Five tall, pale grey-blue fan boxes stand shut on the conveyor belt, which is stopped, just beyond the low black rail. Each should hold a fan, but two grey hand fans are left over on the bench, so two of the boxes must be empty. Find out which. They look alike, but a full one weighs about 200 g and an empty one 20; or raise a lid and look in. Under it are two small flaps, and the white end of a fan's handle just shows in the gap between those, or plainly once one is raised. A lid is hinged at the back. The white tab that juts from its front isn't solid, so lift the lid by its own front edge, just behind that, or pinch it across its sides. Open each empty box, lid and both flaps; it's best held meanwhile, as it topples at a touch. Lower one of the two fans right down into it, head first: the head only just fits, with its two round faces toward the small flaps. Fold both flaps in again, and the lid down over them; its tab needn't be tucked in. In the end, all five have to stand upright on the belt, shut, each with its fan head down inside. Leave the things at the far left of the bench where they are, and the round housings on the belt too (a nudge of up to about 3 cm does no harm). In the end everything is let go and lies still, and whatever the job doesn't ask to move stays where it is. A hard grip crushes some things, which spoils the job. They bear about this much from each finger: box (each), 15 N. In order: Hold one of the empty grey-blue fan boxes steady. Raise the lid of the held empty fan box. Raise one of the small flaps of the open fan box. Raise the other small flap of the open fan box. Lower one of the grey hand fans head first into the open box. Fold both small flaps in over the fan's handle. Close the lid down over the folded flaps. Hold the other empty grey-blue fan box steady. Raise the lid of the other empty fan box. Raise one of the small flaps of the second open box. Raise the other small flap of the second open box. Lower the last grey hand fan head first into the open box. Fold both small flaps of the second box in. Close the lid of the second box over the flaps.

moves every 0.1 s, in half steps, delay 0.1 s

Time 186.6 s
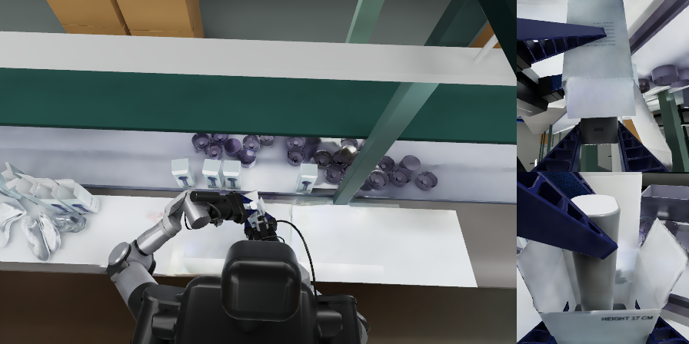C562 R499792361463526589592500539068e573766253 L502774358565571526462500593036e404743300

L496522501
L498518501
L498516501
L498514501
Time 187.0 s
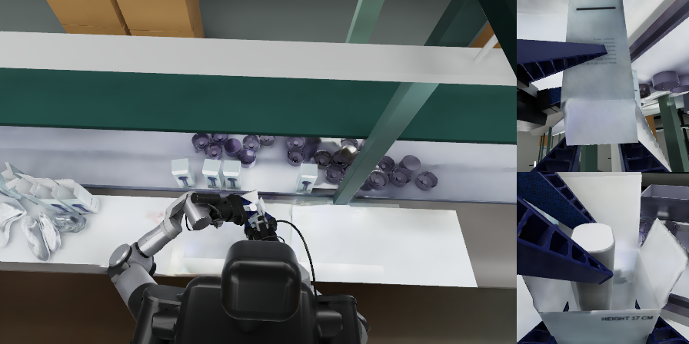C562 R499792361463526589592500539068e573766253 L501778358564572526462500593035e404744298

L498512501
L498512501
L498510501
L498506501
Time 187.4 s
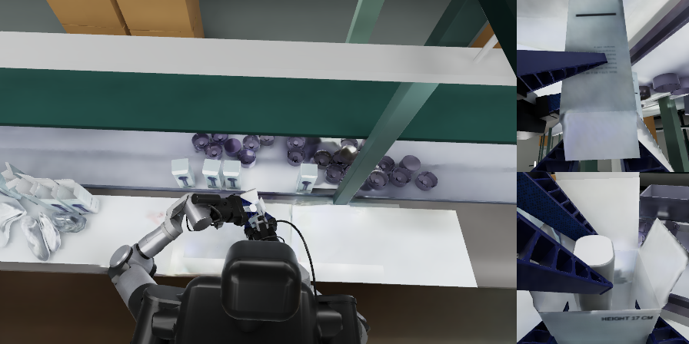C562 R499792361463526589592500539068e573766253 L501780358564572526462500593035e404745298

hold
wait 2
L498500501502500499514
hold
hold
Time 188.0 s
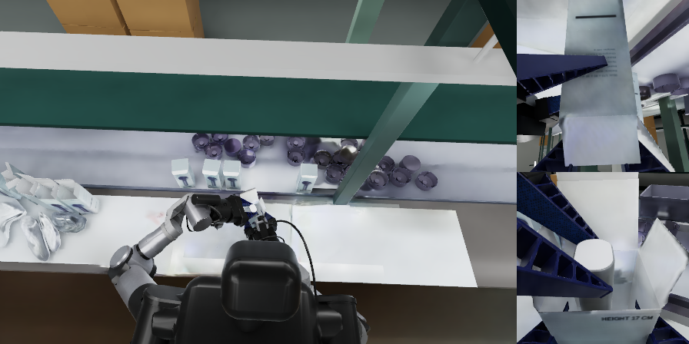C562 R499792361463526589592500539068e573766253 L501780358565571527462500593046e404745297

L497496500500500500493
L498494501500500500492
L500492500500500500494
L502468499
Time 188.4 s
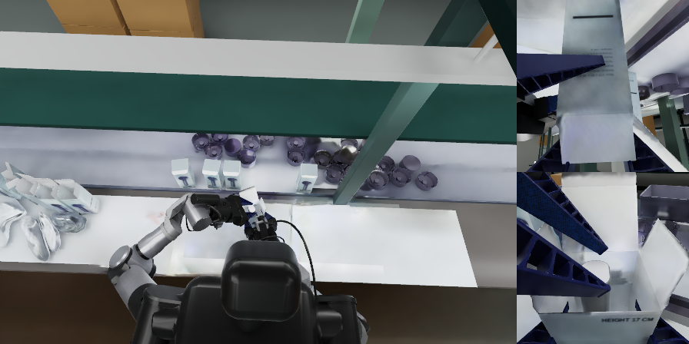C562 R499792361463526589592500539068e573766253 L501780359565572527462500592040e404744298

L502446499
L503434500
L502438499500504500500
R500492497500492500500 L502440496500506500500
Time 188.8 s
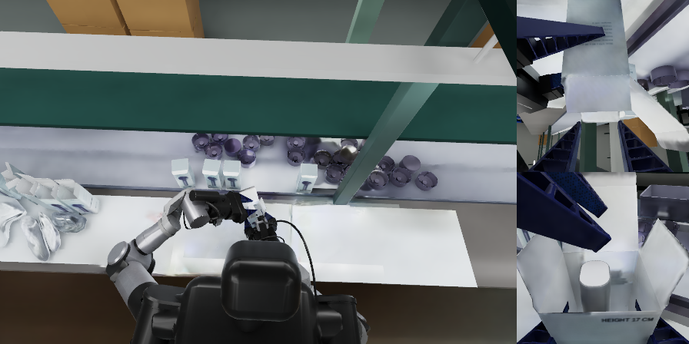C562 R499792361463526589592500539068e575765254 L501769358565572526463500593040e404740302

R499482493500484500500 L502442499501506502500
R497482490502474499500 L502464493501516504510
R488484486503468500500 L501482492502522506510
R493492485503466500500 L498496494501522507514e514492517
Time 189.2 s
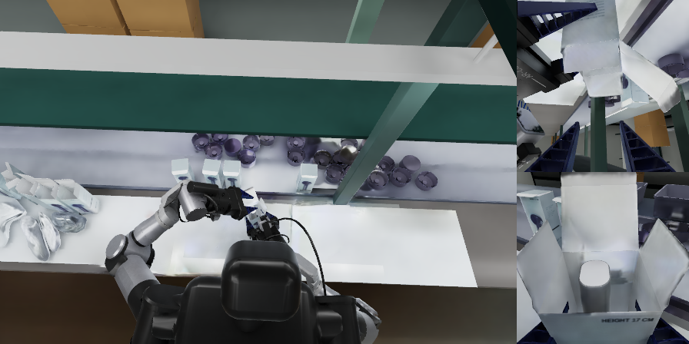C562 R499791359449527582585500553068e585759260 L501761357565573519473499596048e404735307

R491492484501464502500 L499498490500524506509e518492519
R494496487500466500500 L502496490500524506512
R494496487502466499500 L501498492500524506508
R494496484501464502500 L502502490498524507512
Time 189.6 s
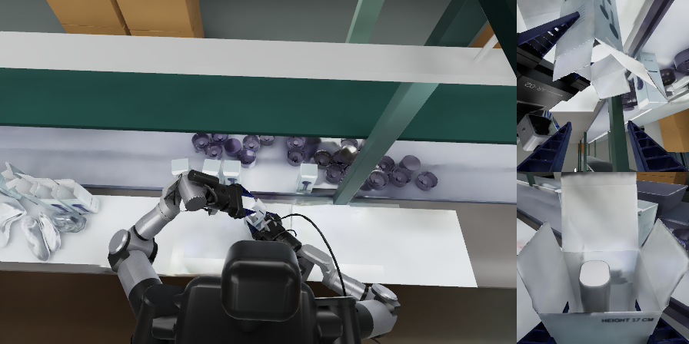C562 R498790355430526567569500572068e597749270 L501761355564576508490498600063e407733310

R496498485501466502500 L499504490499524508509
R497500487502466499500 L501504489501524507513
R496500485500466500500 L503504487500524506509
R498500486500468500500 L503504487498524507512
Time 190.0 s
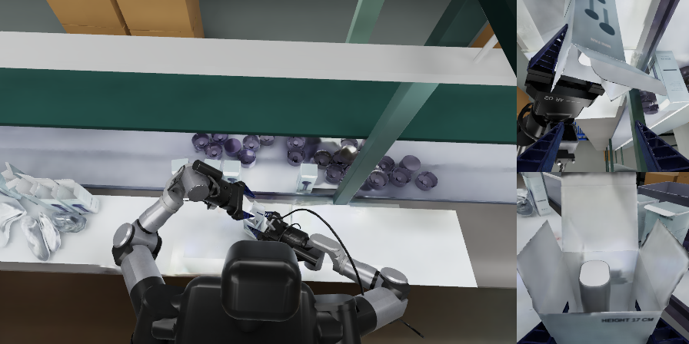C562 R497789352416525548549500587068e603739280 L501761352560580497508498600078e411730314

R498500486500470500500 L502504490498524507508
R499500493502484499500 L502506490500526506512
L501508489500526506508
R496508498 L499512490500522506510
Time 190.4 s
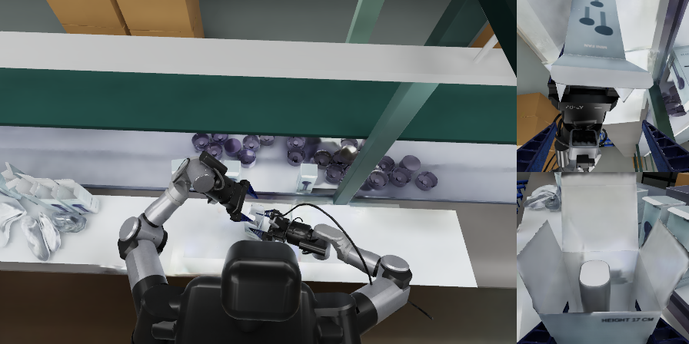C562 R498790351411526538539499592068e604734286 L501763350555583486526499597093e416727318

R496514495 L501514492500516506507
R496514495 L502512493498510504500
R497506497 L502510496500508503505
R496500498 L500510497500506500500e495486504
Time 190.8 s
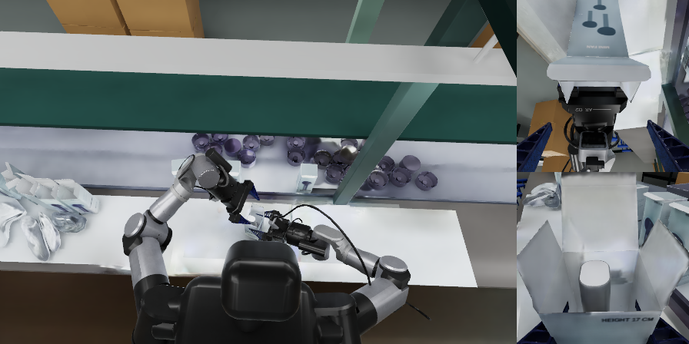C562 R498792351411526537538499592068e603735285 L501765349551584482534500594101e418726320

L502512496500506500500e493484504
L499512498
L500510497500504503500
L500510497
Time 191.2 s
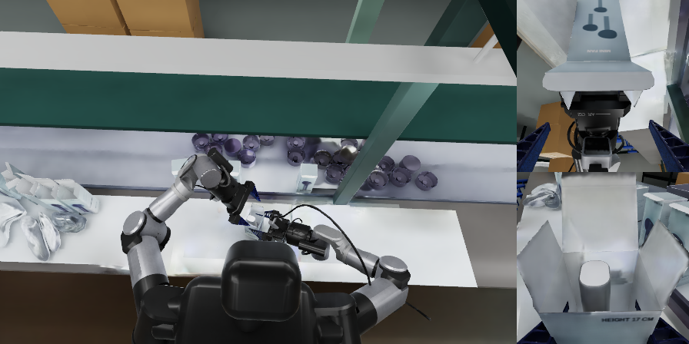C562 R497792351411526537538499592068e603735285 L500767349550585480537500593103e418724320

L502506496
L500504497
hold
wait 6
L501500504
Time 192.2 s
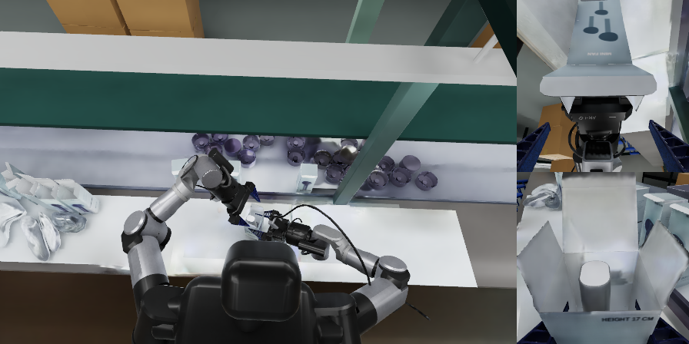C562 R497792351411525537538499592068e603736286 L500768349549585480538500593103e419724321

L502502509
L502500506
L500500503
L500516503
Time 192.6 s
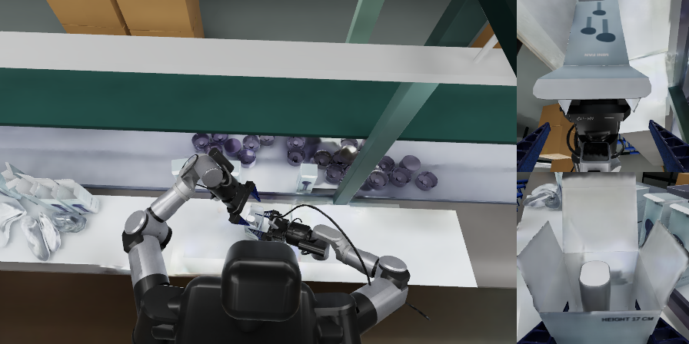C562 R497792351411525537538499592068e603736286 L501768349549585480538500593103e419725320

L500534503
L499544498
L499542498
L499524498500500500480
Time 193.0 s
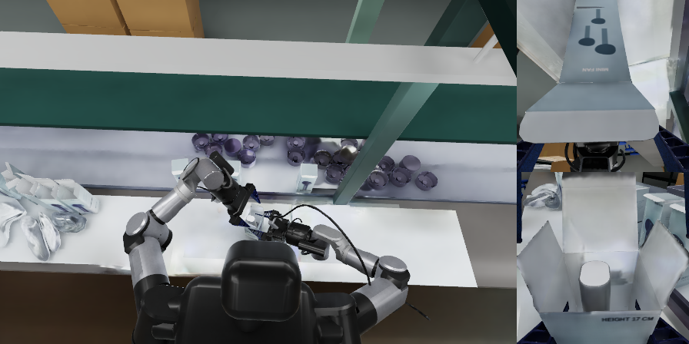C562 R497792351411525537538499592068e603736286 L501775350549585480538500592103e419727320

L499506498500500500480
L499496498500500500467
L499496498500498500477
L499498498500498500471
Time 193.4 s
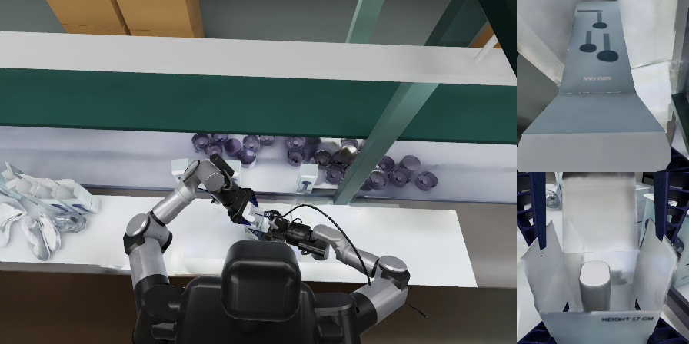C562 R497792351411525537538499592068e603736286 L501776349549585480538500592069e419728319

L498502501500500500482
L500504503500500500474
L500506503500500500482
L500508500500500500489
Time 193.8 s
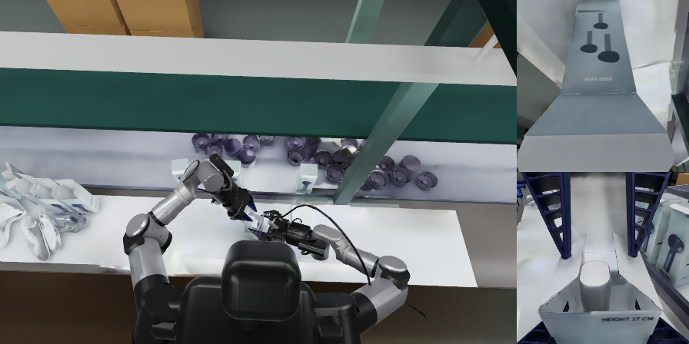C562 R497792351411525537538499592068e603736286 L501777349549585480538500592031e419728319

L500512500
L500512500
L500510500
L485484507
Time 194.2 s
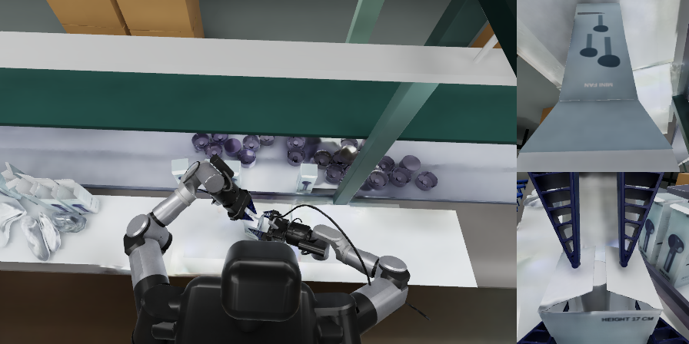C562 R497792351411525537538499592068e603736286 L501779349549585480538500592029e418728319

L473458512
L461432522
L458422522
L447444527
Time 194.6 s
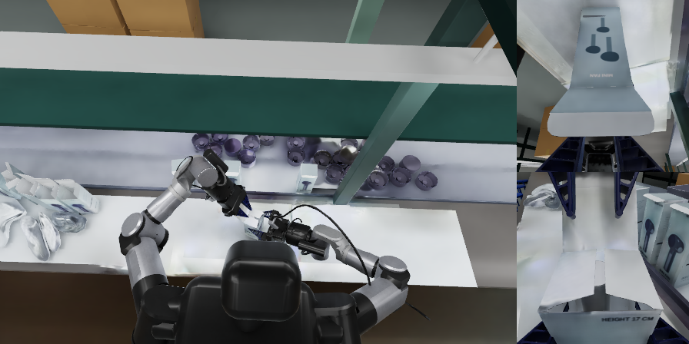C562 R497792351411525537538499592068e603736286 L494768351549585479538500592029e415724319

L439470530
L439508527e472478495
L447532527e475488492
L456538519
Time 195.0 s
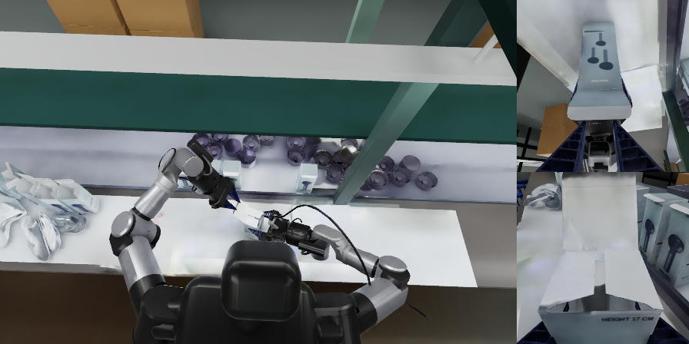C562 R497792351411525537538499592068e603736286 L482767357549585480539499592029e411720319

L463534515
L463532515
L498526501
L538516483
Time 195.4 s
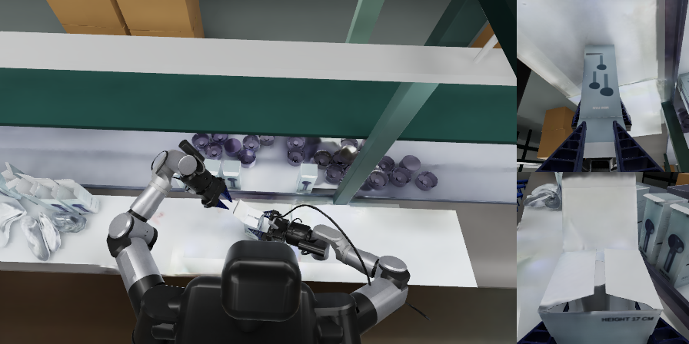C562 R497792351411525537538499592068e603736286 L477774359549585480538500593029e410721318

L562490474
L558472475
L562470477e516486513
L563480476e519490513
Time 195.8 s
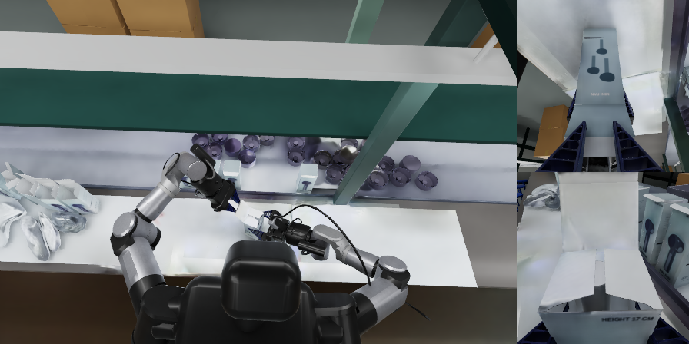C562 R497792351411525537538499592068e603736286 L489770354549585480537500593029e412721319

L540490482
L531504487
L532514489
L534516485
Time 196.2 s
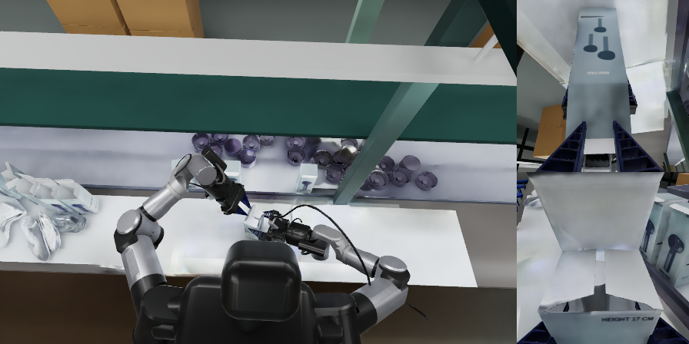C562 R497792351411525537538499592068e603736286 L497771350549585480538500592029e415721320

L524512491
L515514493
L512516495
L507516496
